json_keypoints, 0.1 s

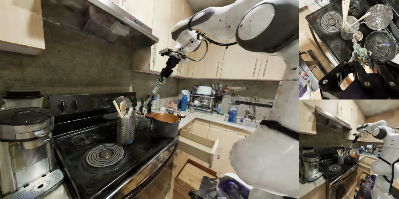R 263 524 982, -31 36 -88, 62 77 10, 26. Camera -376 149 967, 80 58 -17, 59 -80 6
{"arm": {"points": [299.9, 480.3, 1087.1, 248.6, 506.2, 979.3, 277.4, 542.0, 984.0]}}

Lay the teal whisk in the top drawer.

{"arm": {"points": [324.2, 456.6, 1092.6, 281.4, 495.4, 986.9, 295.2, 510.1, 988.7]}}
